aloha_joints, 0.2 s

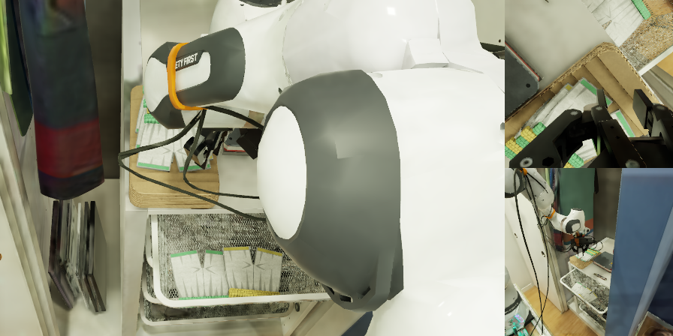R joints 3 12 2 -131 1 145 -46, 531 52 124, 2 2 -100, -78 62 0, 33. Camera -10 184 885, 55 -22 -81, -9 -98 20
[0.052, 0.204, 0.038, -2.295, 0.019, 2.538, -0.809, 0.37]

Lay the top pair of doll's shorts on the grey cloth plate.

[0.043, 0.367, 0.079, -2.057, -0.039, 2.434, -1.061, 0.38]
